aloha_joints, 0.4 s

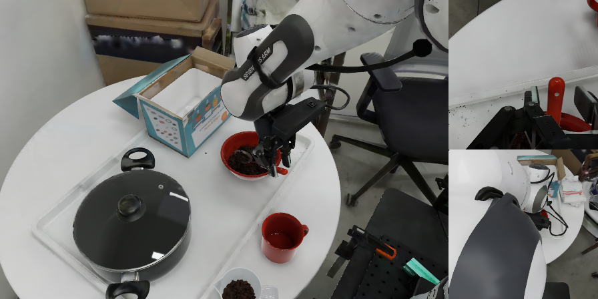R joints 9 22 -26 -128 8 127 -10, 423 -135 85, -36 7 -93, 21 98 -1, 44. Camera 221 381 749, 39 -54 -74, -81 -58 0
[0.165, 0.379, -0.457, -2.240, 0.132, 2.220, -0.175, 0.50]

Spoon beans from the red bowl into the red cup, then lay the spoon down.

[0.156, 0.402, -0.451, -2.228, 0.149, 2.239, -0.200, 0.50]
